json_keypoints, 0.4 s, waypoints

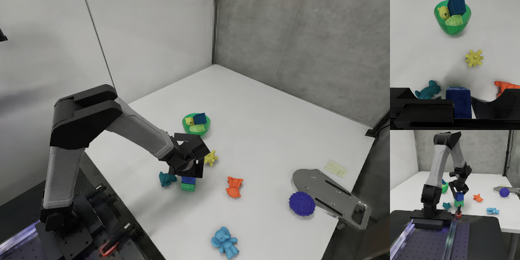R 394 -92 85, 49 32 -81, 59 -81 4, 74. Camera 108 -412 731, 52 51 -69, 70 -71 0
{"arm": {"points": [335.2, -130.2, 182.0, 366.6, -54.0, 82.9, 422.0, -129.8, 86.8]}}

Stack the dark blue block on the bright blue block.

{"arm": {"points": [346.6, -123.0, 232.0, 381.8, -42.8, 137.5, 438.9, -117.3, 142.3]}}
